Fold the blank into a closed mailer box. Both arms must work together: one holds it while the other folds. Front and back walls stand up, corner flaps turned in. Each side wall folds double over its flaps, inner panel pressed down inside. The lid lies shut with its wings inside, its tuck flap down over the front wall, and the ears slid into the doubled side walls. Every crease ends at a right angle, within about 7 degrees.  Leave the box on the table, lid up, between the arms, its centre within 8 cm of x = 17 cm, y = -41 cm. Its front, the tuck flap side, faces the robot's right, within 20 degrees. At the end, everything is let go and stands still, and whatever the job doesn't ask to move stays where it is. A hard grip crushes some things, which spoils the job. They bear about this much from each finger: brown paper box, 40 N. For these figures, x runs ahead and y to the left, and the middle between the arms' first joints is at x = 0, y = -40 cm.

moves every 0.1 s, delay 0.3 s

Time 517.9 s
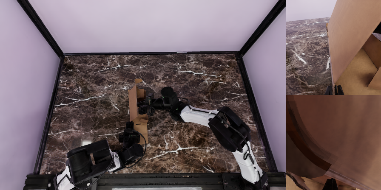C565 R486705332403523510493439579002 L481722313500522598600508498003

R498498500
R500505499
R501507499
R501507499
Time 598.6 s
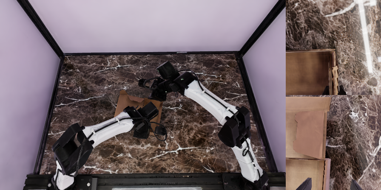C565 R506704344447584512521499598051 L501723298525597494481498402008

R504541491496499493500
R503543492497499494500
R502536493498499495500
R502528494499499496500
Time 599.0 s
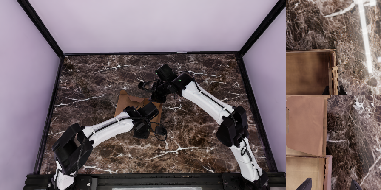C565 R507709343450586511522500598051 L501723298525597494481498402008

R500519495499499496500
R501516495499500496500
R501515494499500496500
R501514494499500496500
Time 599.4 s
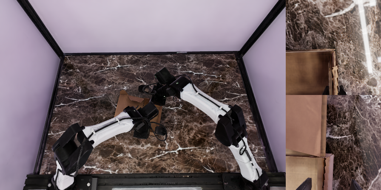C565 R507715343451587510522501598051 L501723298525597493481498402008

R502515494498499496500
R503514494498500496500
R503512495498500497500
R504508497
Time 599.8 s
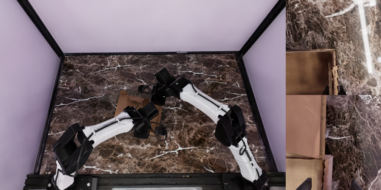C565 R507715343452587511521500598051 L501723298525597493481498402008

R502502498
hold
hold
R501500500501500500479
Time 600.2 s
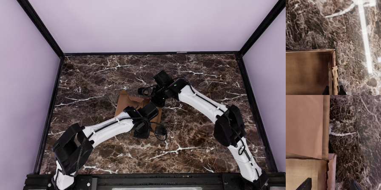C565 R507719342454588509521501598051 L501723298525597493481498402008

R501501500502500499479
R500502500503500499486
R498497503505500500500
R496494505505499502486
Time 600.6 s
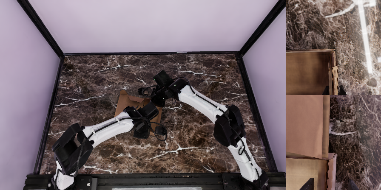C565 R508720341455589509521501598031 L501723298525597493481498402008

R496491506505499502486
R496488508505499503490
R495487507504499503500
R495487506503500504490
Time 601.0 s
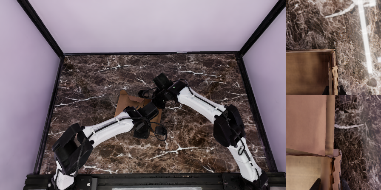C565 R509723341458590510522499598018 L501723298525597493481498402008

R495487506503500504490
R495487505503500504494
R495487502501500504500
R495487502501500504500
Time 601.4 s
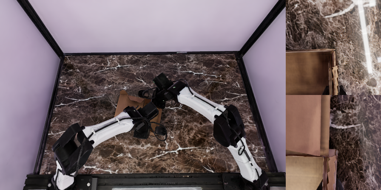C565 R509723342458590512521497598009 L501723298525597493481498402008

R495487502501500504500
R495488502501500504500
R495488501500500504500
R495488501500500504500
R495489501500500504500
R495489501500500504500
R495489501501500503500
R496490501
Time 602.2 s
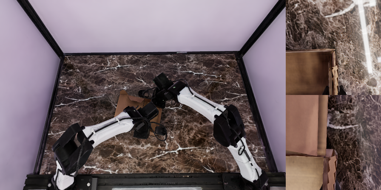C565 R509723342458590512521497598008 L501723298525597493481498402008

R496490501
R497493501
R497495500
R497496500
